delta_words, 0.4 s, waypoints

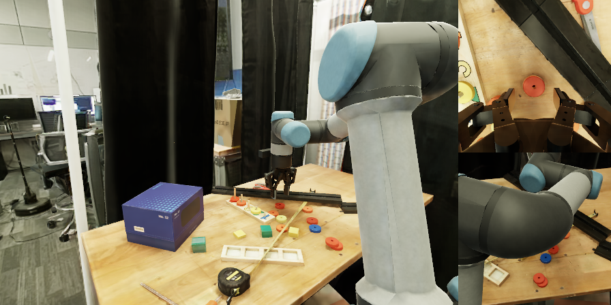R 182 386 875, 0 100 1, 87 0 49, 51. Camera 444, -1 25 97, 100 3 0

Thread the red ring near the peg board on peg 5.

R down 37 tipnear 1 close 1
